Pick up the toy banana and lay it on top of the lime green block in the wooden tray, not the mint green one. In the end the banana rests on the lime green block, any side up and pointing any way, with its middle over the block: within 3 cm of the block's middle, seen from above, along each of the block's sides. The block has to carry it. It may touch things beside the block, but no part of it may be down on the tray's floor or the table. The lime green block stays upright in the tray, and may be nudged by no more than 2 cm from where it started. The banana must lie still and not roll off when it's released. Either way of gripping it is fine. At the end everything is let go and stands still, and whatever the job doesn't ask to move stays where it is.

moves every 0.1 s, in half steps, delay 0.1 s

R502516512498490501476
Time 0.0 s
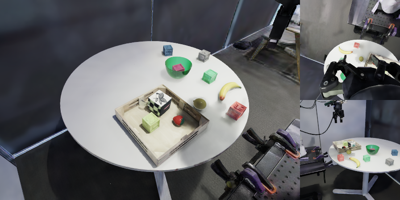C546 R593565375520598507443518420088e638473268

R504534524496480501476
R508556542495468504479
R511572555495458504488
R508558546496466501500
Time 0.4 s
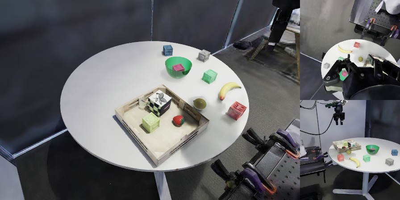C546 R594569378518598508451516414065e637472270

R507562549496464501500
R505562551494460502500
R505550543496466501500
R507558549496462501500
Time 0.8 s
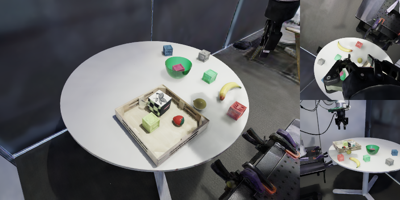C546 R595579385515598508466513407064e634471278

R504562554495458504500
R503550545497466503500
R503558550495464504500
R500562555493460505500
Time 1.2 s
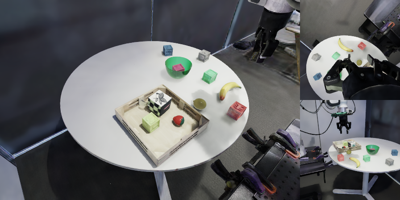C546 R597587391513599508484511402064e630471285

R498548547495466504500
R498554556495464504500
R499560564495460504500
R498548556495468504500
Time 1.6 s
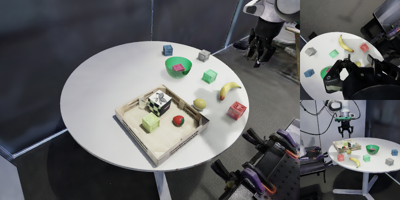C546 R598596396510599508501507400064e626472293

R500556561495464504500
R502562565495460504500
R499550558497466503500
R505558562496464501500
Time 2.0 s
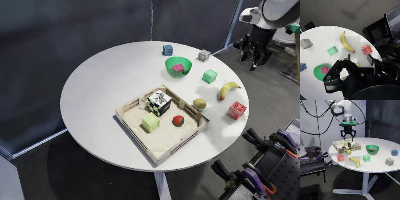C546 R599604402507600506519505402064e621474302

R506564566497462503500
R506550559497468503500
R509560562497466503500
R506566566495460504500
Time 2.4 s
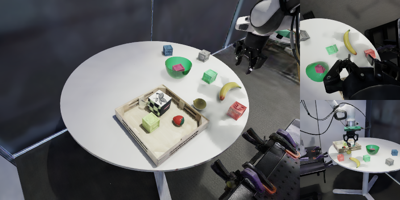C546 R600613407505600504536502407064e615478311

R503554556497468503500
R502558554497468503500
R499556551498470505500
R498552547498470505500
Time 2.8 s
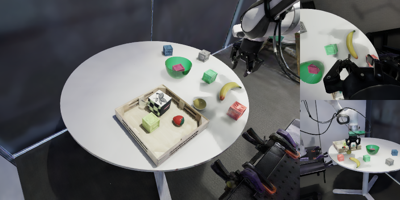C546 R601622413504600502551500414064e612483320

R498542543498476505500
R499536539498480505500
R497530533499482504500
R495526529499484504500
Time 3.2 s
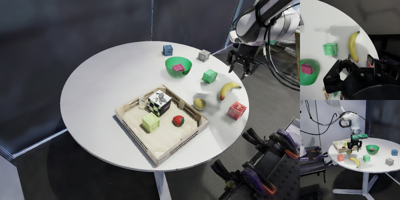C546 R602628416503600501561499421064e610487326

R494522525500486506500
R493520524500488506500
R495520523500488506500
R495518523499490504500
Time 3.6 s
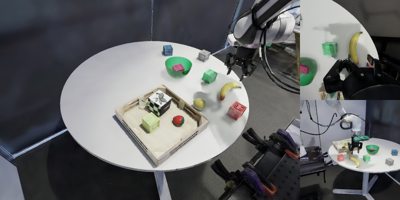C546 R602632418502600500566498425064e610490329

R495516523501492504500
R495510521501494504500
R494506519501496504500
R495502517
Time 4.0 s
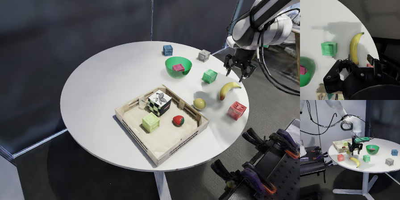C546 R602634418502600499569498427064e610491331

R495500517
R497498516
R497498516
R496498514
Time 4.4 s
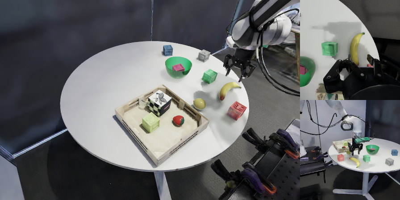C546 R602634419502600499569498428064e610492332

R497500510
R497502503
hold
hold
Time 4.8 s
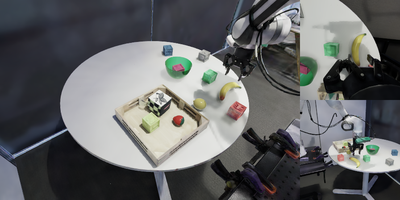C546 R602634421500600500570500428064e610492333

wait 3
R498520501
R497542503
R495564504
R496574506
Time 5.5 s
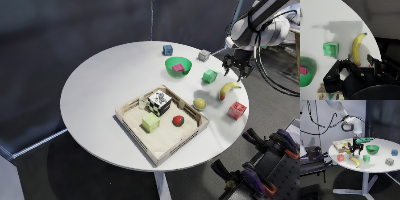C546 R601637420500600500569500428064e610494334

R496570508
R499560509
R499538509
R499528509
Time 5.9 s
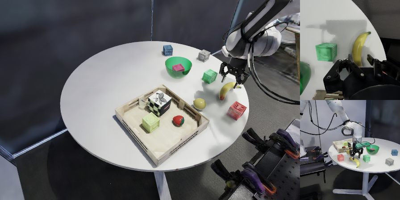C546 R601647420501600499569499428064e608499339

R498522507
R498520505
R499522504
R499522504
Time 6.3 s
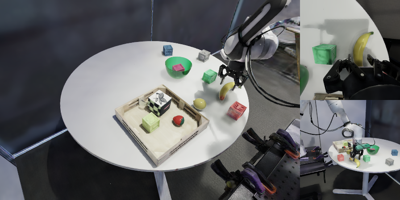C546 R600650421501600499569499428064e608501341

R501522504
R501520504
R501514504501500502460
R499508504501500502460
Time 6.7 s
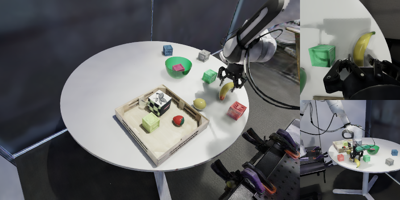C546 R600653421501600499569499428062e608503342

R499504504503500501460
R499502504502500499460
R499500503502500499460
R500502500500500500465
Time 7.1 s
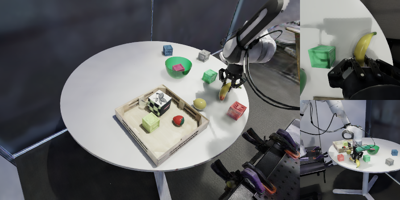C546 R600654421500600500569500428034e608504343

R500502500500500500466
R500502500500500500466
R500502500500500500466
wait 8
R499480498
R499458498
R499420498
R501384497
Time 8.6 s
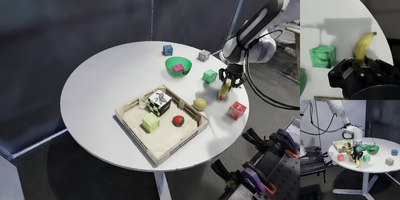C546 R600653422500600500569500428034e608503342

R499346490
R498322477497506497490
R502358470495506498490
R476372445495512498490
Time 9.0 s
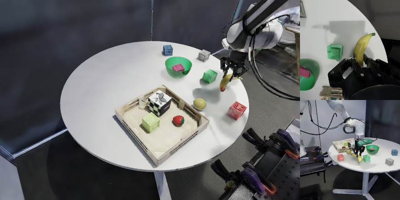C546 R599637426499600502569503428030e610496336

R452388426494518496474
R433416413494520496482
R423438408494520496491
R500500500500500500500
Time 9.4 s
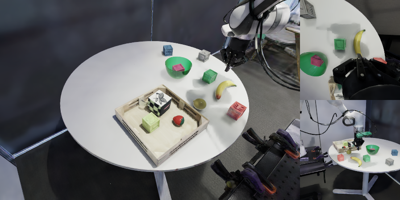C546 R590623421498600502564503424001e611489328

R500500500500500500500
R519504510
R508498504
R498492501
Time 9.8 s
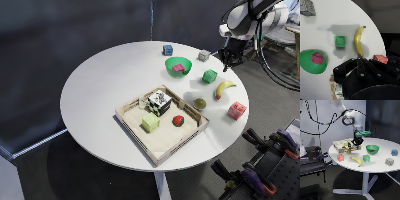C546 R589624420498600502564503423000e610488327

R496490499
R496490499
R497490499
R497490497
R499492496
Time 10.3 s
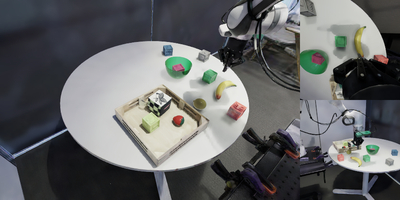C546 R588624421498600502564503423000e610488327

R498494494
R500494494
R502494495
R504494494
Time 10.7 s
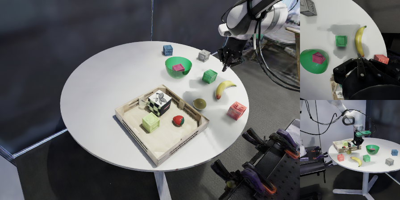C546 R588623421497600502564503423000e610488327

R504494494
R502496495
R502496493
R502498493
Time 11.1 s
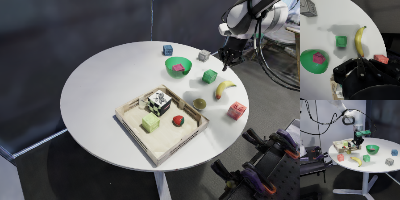C546 R588623421498600502564503423000e610488326

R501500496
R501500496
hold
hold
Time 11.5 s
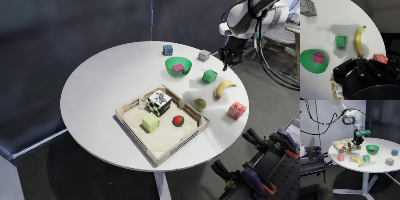C546 R588622420498600502564503423000e610488326

R501502497500500500540
R501502497500500500540
R502500499500500500540
R500500500500500500540
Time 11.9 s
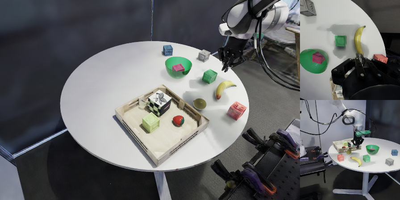C546 R588623420498600502564503423015e610488326

R500500500500500500540
R500500500500500500535
R500500500500500500527
R500500500500500500518
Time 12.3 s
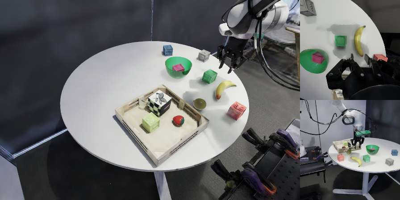C546 R588623420498600502564503423050e610487326

R500500500500500500510
hold
hold
hold
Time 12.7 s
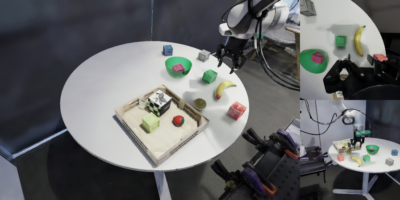C546 R588623420498600502564503423064e610488326

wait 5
R502516499500492500500
R505534496499484498500
R506560492499474498500
R508582493499468496500
R508604499501466496500
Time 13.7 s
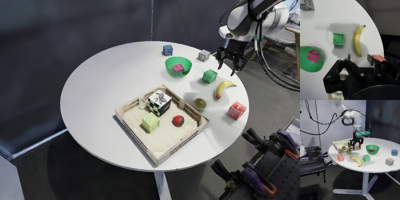C546 R589625418498600500570501429064e609488327

R508610506501468497500
R508594510501474497500
R505584515504484499500
R502572518504490499500
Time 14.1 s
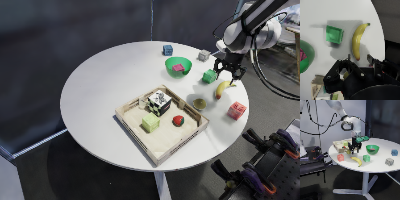C546 R590638415500600498579499439064e608493332

R499562522504494501500
R499558522
R498546524
R499542526
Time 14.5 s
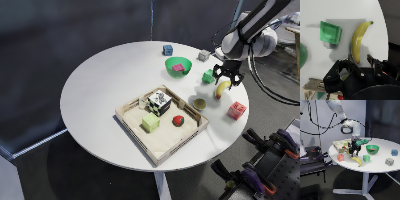C546 R591645414500600498581499441064e607496336

R497538527
R495538527
R495540527
R495540527
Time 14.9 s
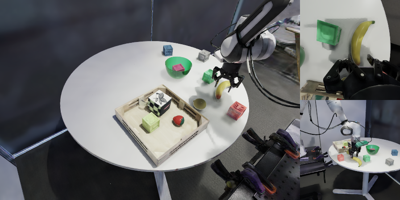C546 R591648414500600498581499442064e607498337

R495540527
R497534527504500501460
R497528527504500501460
R496524525504500501460
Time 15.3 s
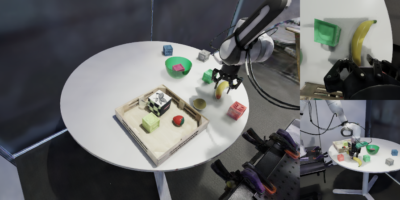C546 R591650414500600498581499442056e607499339

R494520525503500501460
R496520525503500501460
R497520520503500501466
R498520513502500499469
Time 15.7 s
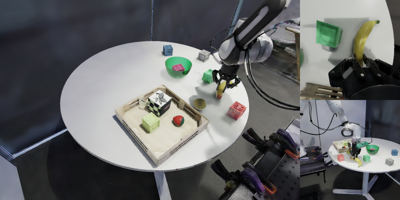C546 R590650416500600499581499442031e607500339

R498520507502500499469
R499520504502500499469
R501520502
R500520500
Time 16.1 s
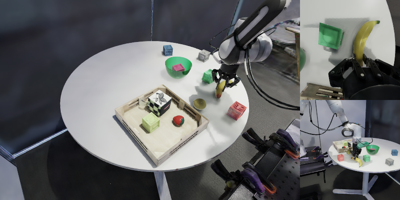C546 R590651417500600500582500442030e607501340

R500520500
R500520500
R499520498
R501520497
R501520497
R501520497
R501520497
R501520497
R501520497
R501520497
R501520497
R501520497
R501520497
R501520497
R501520497
R501498497
R501476497
R501440497
R502404493
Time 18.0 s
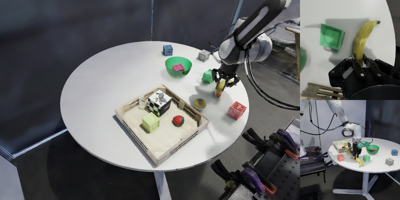C546 R590650418500600501582501443030e608500339

R498362488497506499490
R496330478496508499490
R499358473495508498490
R476368451495514498490
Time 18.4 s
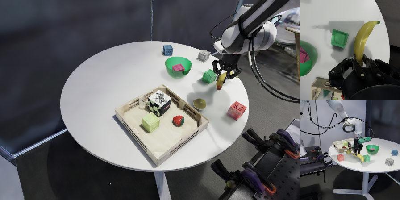C546 R588637421499600502581502442030e609495335

R454382429495518498490
R433414413495520498490
R421436407495520498490
R420454405495518498490
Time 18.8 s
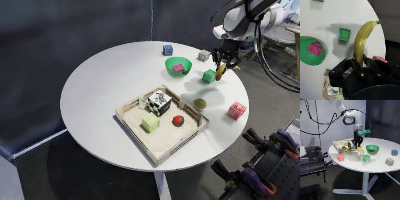C546 R581623418499600502577502436030e610488326

R449468421495514498490
R452474424495514498490
R450476424495516498490
R438476420495518498490
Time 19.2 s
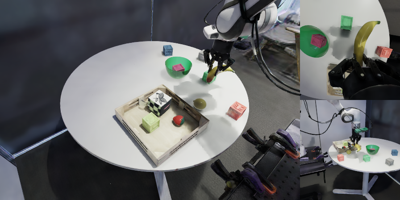C546 R570621411499600501573502432030e607486322

R452476430497514497490
R449476429497514497490
R447476428497514497490
R437476425497516499490
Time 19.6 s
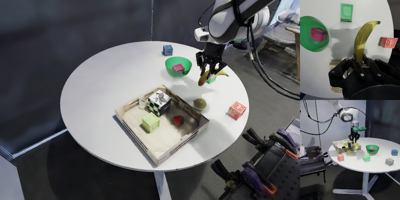C546 R560621405499600501569501427030e604485320

R455476433497514499490
R453476432497514499490
R450476431499516496490
R440476426499516496490
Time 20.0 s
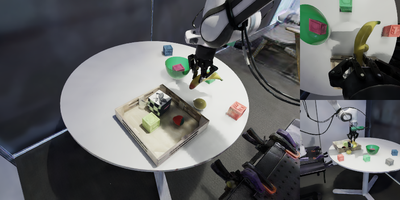C546 R550621398499600500564501423030e602485318

R454476436499512496490
R450474437499514498490
R447474440499516498490
R438474437499518498490
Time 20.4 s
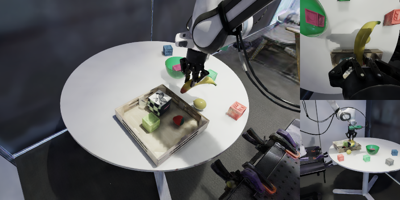C546 R540621391499600500559501420030e599485316

R452476447499514498490
R447478447499512496490
R445480447499514496490
R433480443499516496490
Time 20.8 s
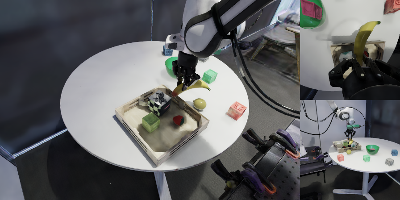C546 R530620385498600500554501416030e596485314

R449484452498514494490
R445488452498514494490
R442490450496514495490
R432492446496516495490
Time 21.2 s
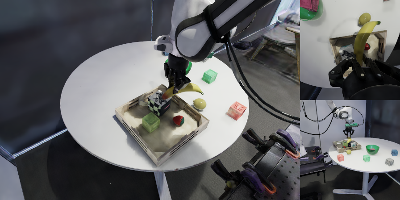C546 R521619379498600501549502413030e594486313

R448492455496512495490
R445492454498514494490
R441494453498516494490
R431494448498516494490
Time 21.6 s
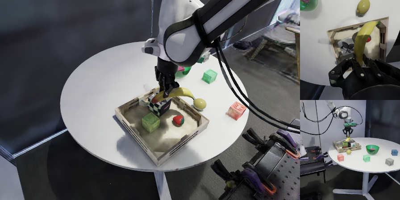C546 R511619373497600500544502410030e590488312

R448494455497512492490
R446502455497512492490
R450506460497514492490
R450508460500514494490
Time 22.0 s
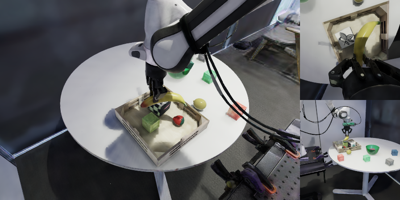C546 R501620367497600500539501408030e586490312

R455508463500512494490
R470502470500508494490
R476500474500506494490
R482498479500504494490
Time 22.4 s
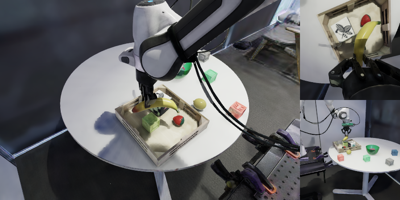C546 R494623363497600500535501406030e581493312

R484498480500504494490
R486498479498502494490
R488498479498502494490
R490496478500502494490
